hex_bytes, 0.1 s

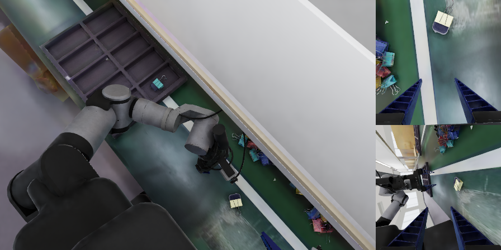R 246 873 -117, -44 36 82, 17 93 -32, 48. L 108 948 116, 26 92 -28, -81 5 -58, 71. Camera 1015, 0 96 28, 100 0 0

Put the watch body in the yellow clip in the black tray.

8018037F880081480A8988C67FD8507B08058B1501
